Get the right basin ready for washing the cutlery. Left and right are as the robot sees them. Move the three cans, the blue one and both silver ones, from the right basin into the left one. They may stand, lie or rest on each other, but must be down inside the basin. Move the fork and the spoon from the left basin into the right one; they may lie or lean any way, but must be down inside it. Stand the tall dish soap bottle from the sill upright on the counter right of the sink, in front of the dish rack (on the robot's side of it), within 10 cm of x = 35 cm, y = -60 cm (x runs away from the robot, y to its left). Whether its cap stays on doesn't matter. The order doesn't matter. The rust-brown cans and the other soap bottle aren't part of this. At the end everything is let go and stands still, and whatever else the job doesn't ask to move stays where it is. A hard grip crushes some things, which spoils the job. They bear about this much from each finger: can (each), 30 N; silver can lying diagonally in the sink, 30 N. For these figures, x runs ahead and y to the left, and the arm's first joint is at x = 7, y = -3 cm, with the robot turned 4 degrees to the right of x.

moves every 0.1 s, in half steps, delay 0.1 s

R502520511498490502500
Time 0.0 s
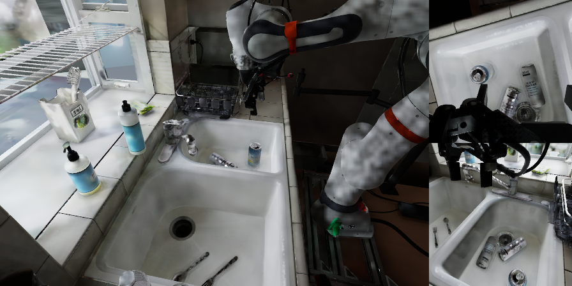C541 R540617426529596503457516411087e625543367

R506540521495480503500
R512584543491462506500
R519618563488448508500
R524646578488438508500
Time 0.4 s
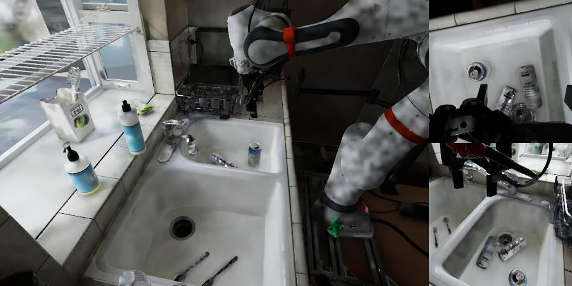C541 R540624429527596502466512407087e624543368

R528658580488434508500
R526664580490434508500
R524664580490434508500
R524662580492432509500
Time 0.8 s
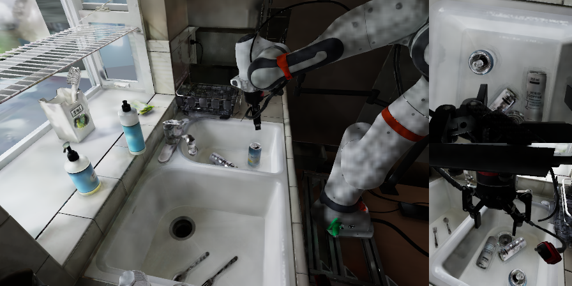C541 R545647442522598503496504400087e622542373

R521660581492430509500
R519646575492434509500
R515632570495438507500
R508598554497448506500
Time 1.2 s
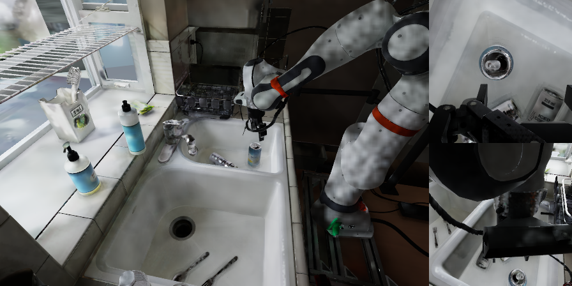C541 R549671453516599505528500404087e612542380

R501572541499460504500
R494540523499474504500
R488518512499486504500
R487504506499492506500
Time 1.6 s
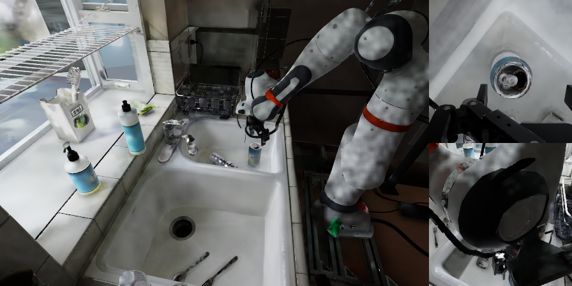C541 R552682458515599506546499411087e604543385

R487498506499496506500
R489496506499496506500
R489496506
R491496504
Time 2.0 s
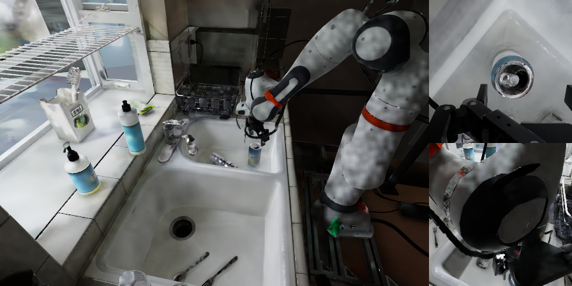C541 R551683459514599506548499412087e603543386

R493498503
R496498501
hold
hold
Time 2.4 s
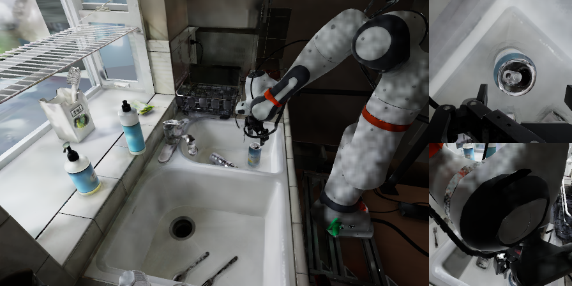C541 R550682459512599506548500413087e603543386

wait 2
R497518504
R494536509
R495568513
R499594516
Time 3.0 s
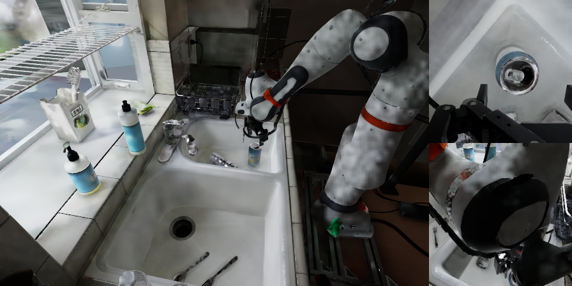C541 R549684460511599506548500412087e601544387

R506598513
R510592512
R511572504
R509552498
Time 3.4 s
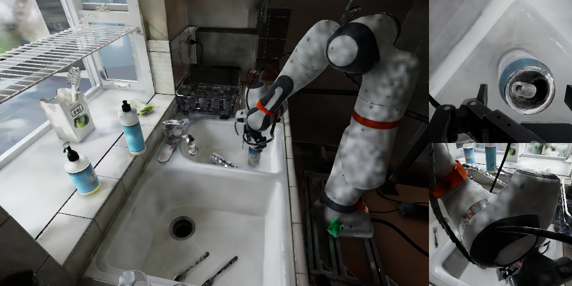C541 R550696461511599506548500412087e590547391

R503532494
R499518494
R499510494
R499506494
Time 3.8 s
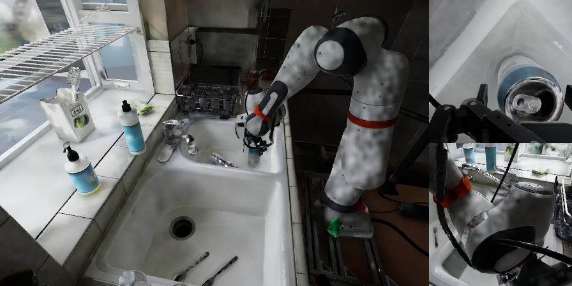C541 R551701461512599507548500412087e585549393

R499506494500500500478
R499506496500500500478
R501506496500502500481
R504506499500502500490
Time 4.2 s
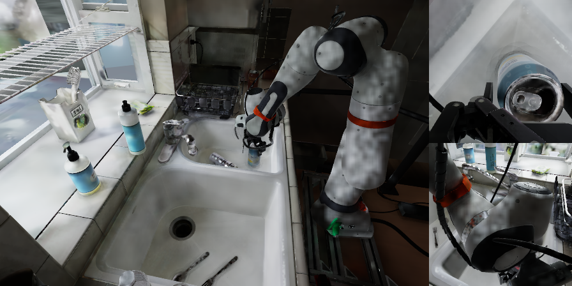C541 R550701461512599507549500413071e585549393

R504504499
R504504499
R501484496
R499462494
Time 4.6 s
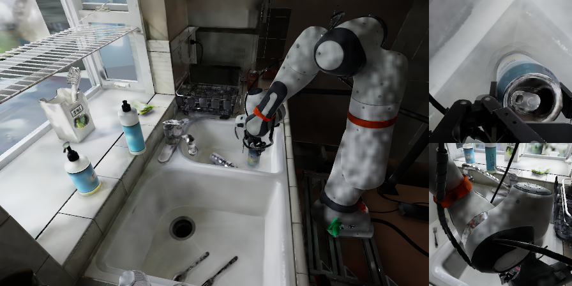C541 R550701461512599507548500413066e586549393

R489418484
R481376470
R476356455
R474352444
R482380446
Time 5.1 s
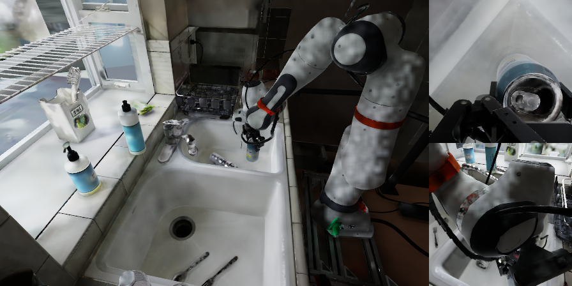C541 R547689458512599507548500412066e595545389

R491408451
R504444466
R512468478
R515482485
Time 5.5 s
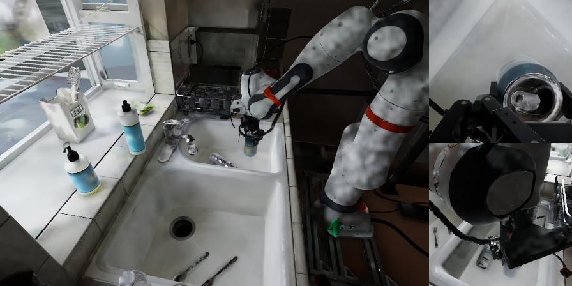C541 R543677453510599506548501412066e606543383

R514486488501500494500
R514486488501500494500
R514486490
R510486492
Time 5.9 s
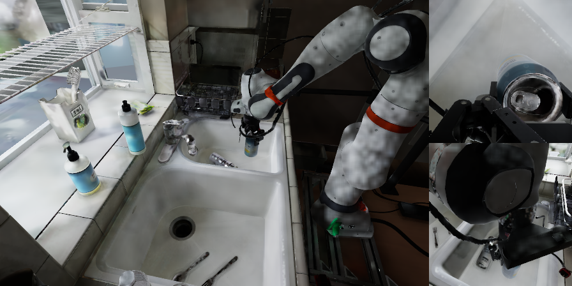C541 R544677452511599506548500412066e607542383

R507488493
R505492497
R504498499
hold
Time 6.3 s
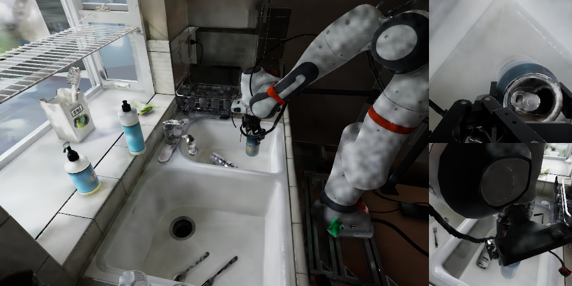C541 R545675451512599507548500412066e609542382

hold
hold
R497502504
R497502504
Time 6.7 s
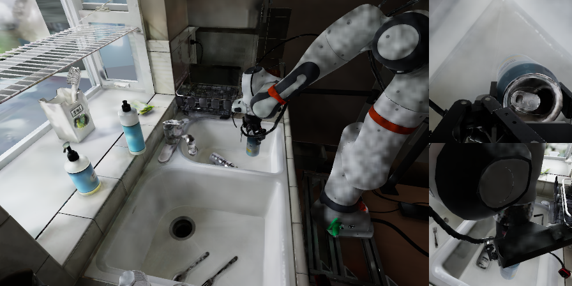C541 R545675451512599506548500412066e610542382

R497502504
R497502504
R497502504
R497502504
R497502504
R497502504
R497502504
R497502504
R497502504
R497502504
R493484493
R488466479
R479430451
R476398422
R469374393
R469362374
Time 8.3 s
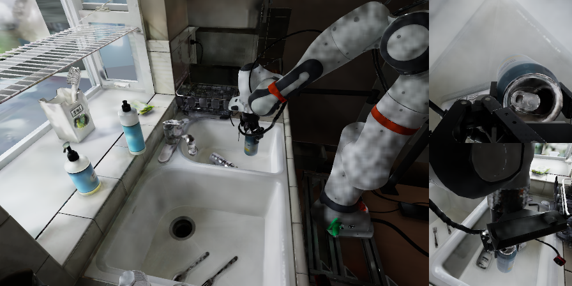C541 R541668446513599507549499413066e614542379

R467368360
R467378351
R464396343
R463410338
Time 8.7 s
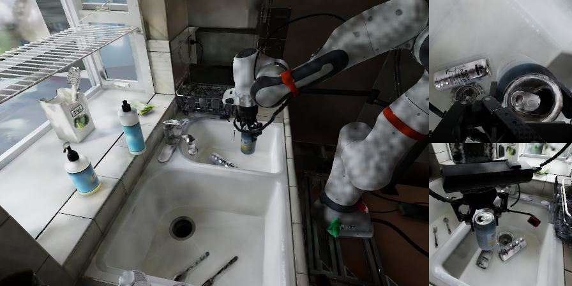C541 R534650427513599508550501413066e626543373

R462428334
R460442332
R456470331
R454492333
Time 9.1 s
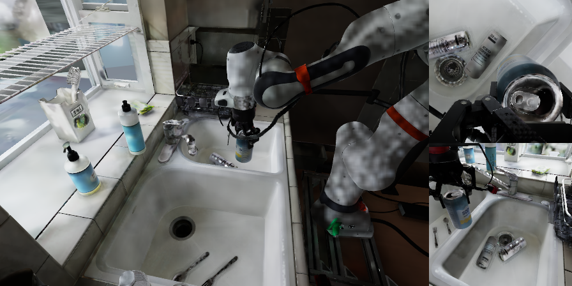C541 R525640403511599508550502413066e631544371

R454534345496504497500
R453568357497504495500
R451608381497504495500
R450636397497506495500
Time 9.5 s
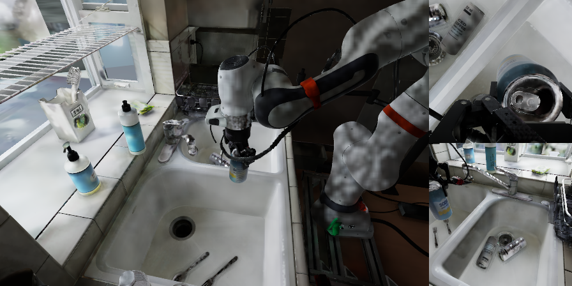C541 R518644379511599508550502413066e626543370

R459660417496506497500
R464672430496504497500
R471676440496504497500
R472674444
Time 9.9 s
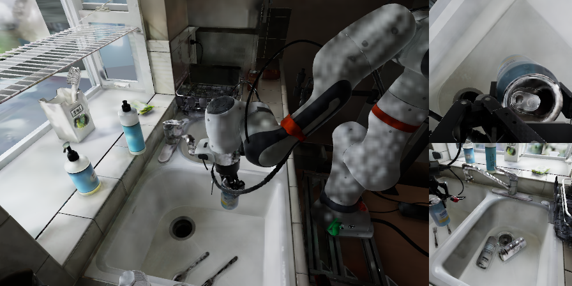C541 R511666367511599508550501413066e608542370

R473674446
R471674448
R477666459
R480658468
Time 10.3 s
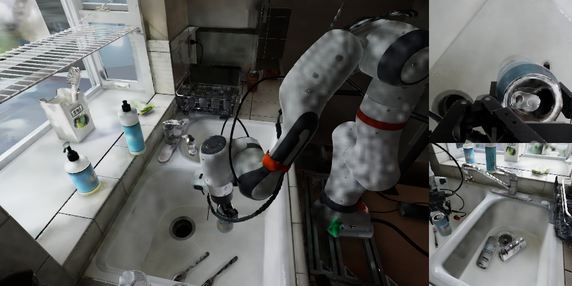C541 R508691360512599507549500413066e586546369

R485628481
R490602490
R491570496
R492546500
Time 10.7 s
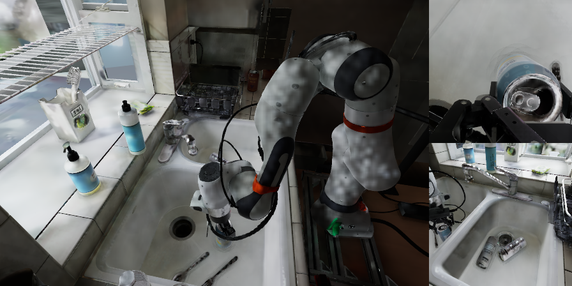C541 R507711357513599506549499413066e569554369

R492524500
R492510500
R496504501
hold
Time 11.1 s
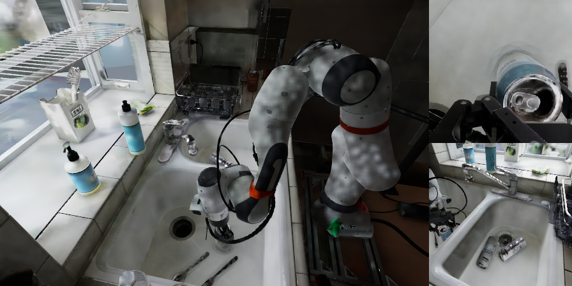C541 R506715357513599506549499413066e564556369

R500504500502502500517
R500504500502502500517
R500504500502502500515
R498502500500502502506
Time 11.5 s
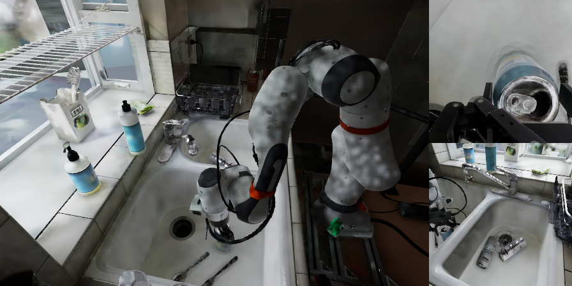C541 R506716357513599507548500412080e564557369

hold
hold
hold
hold
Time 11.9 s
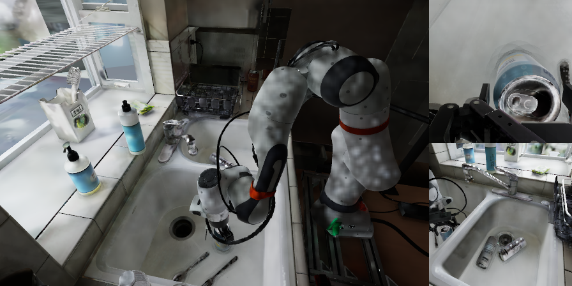C541 R506716357512599507548500412083e564557369

hold
R498474500
R496452497
R481422484
R469398472
R441412444498498498500
R419436422494494499500
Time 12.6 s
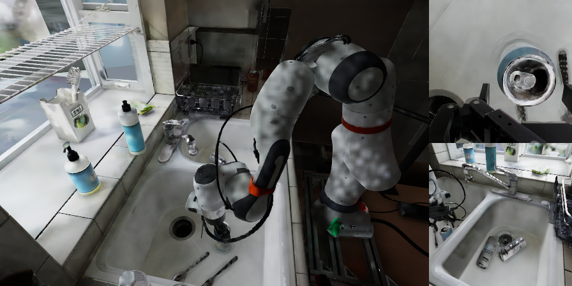C541 R501708355510599507548501412083e567555369

R399494408487486502461
R390546402481480505461
R397588410479476504464
R403608419477476506473
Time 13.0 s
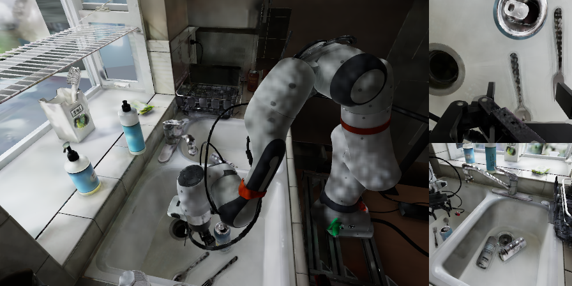C541 R486704343504600504554501416067e564557367

R424598437481480505482
R442576451483484505491
R462544466487488504500
R476518477491492502500
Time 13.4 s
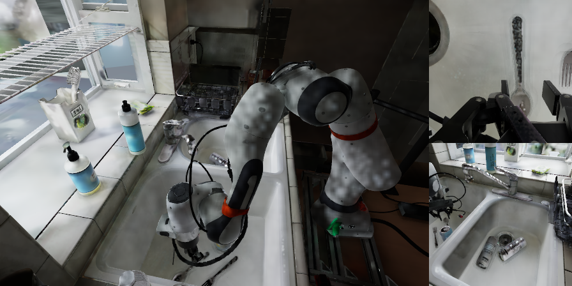C541 R476718335501600497561497421044e551568366

R486502485494494501500
R492494490494496499500
R496494491494496499500
R498496491494496499500
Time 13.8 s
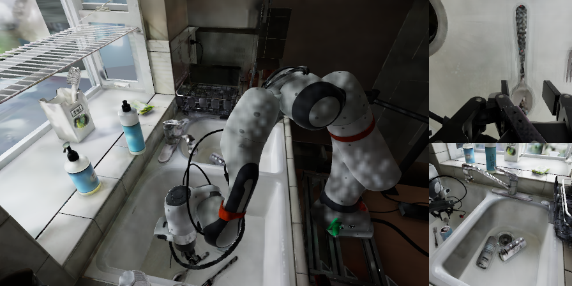C541 R474719334500600496562497422044e549571366

R499498494
R501500496
hold
hold
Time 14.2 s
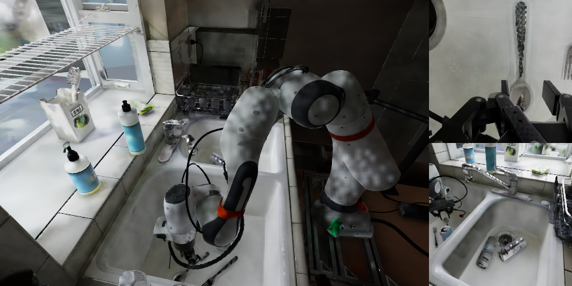C541 R473719333500600493564495423044e549571367

hold
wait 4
R506518503502498498500
R511536506502494498500
R513562508502492498500
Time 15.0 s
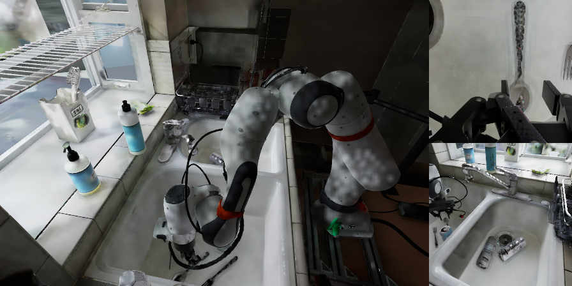C541 R474720333501600493564494423044e548572367

R510580510502490500500
R504574511502492502500
R498562510503494505500
R497542507503496507500
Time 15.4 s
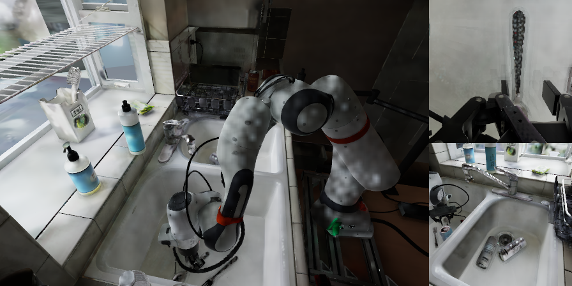C541 R477729333504600492566492425044e545576367

R497528507503496507500
R495516507505496507500
R493508507505496507500
R492504509505496507500
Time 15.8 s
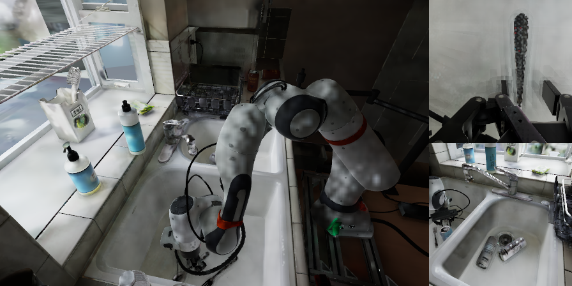C541 R478734333504600492566491425044e543579367

R493502507505496505500
R493504507505496505460
R493504507505496505460
R493504505503498505460
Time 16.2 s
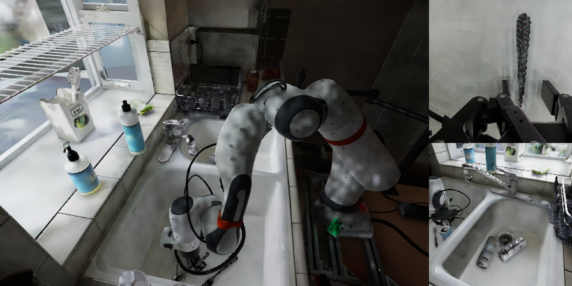C541 R478734334503600492567492426037e543580367

R497504504501500504468
R500502502502502502478
R502500500502502500486
R504500501500502500492
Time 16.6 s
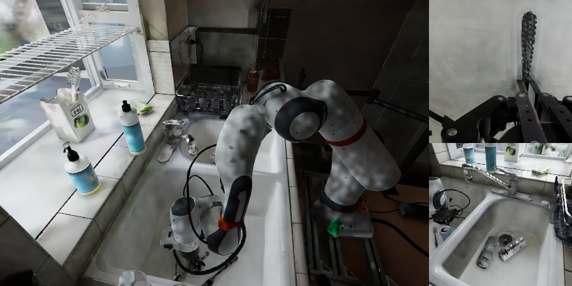C541 R477735334501600493568494427008e542580367

R504500501500502500492
R504500501500502500492
R504500501
R504500501
